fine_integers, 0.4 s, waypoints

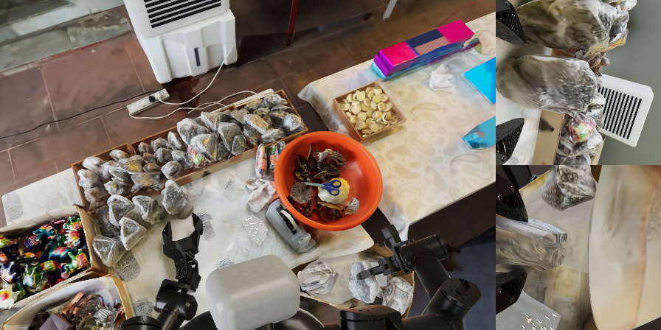R 220 -453 -53, -12 48 -87, 22 -84 -50, 63. L 459 232 67, 95 17 -26, 24 -94 26, 92. Camera 40 10 1389, 42 -3 -91, -5 -100 1
22037,-45328,-5304,-26020,-3286,825,6332,45943,23154,6732,23864,5446,18719,9204

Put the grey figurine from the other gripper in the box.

22043,-45305,-6015,-26028,-3290,829,2282,45930,23159,6709,23866,5426,18730,9236
